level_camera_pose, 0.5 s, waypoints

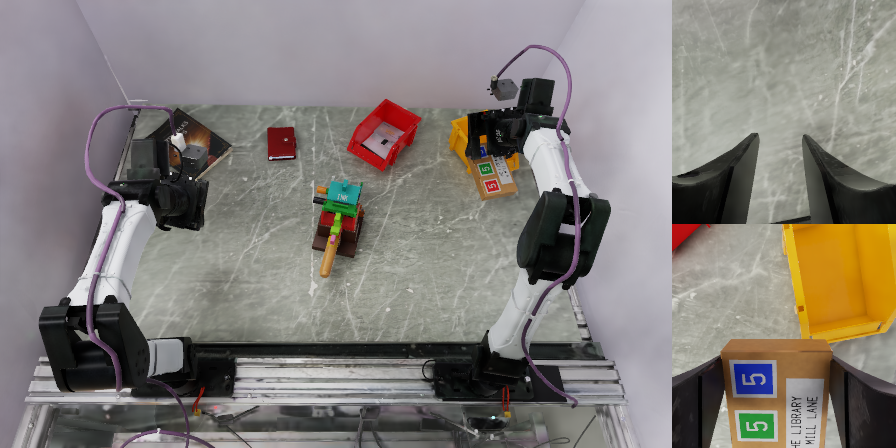R 378 796 701, -16 73 67, 97 0 24, 80. L -275 803 496, 14 83 54, 97 0 -24, 37. Camera 953, 3 85 52, 100 -3 0
R594699425484573567597500524080 L431701374514583554597500476037

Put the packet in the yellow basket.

R602687456464544582592500540039 L431701374514583554597500476038
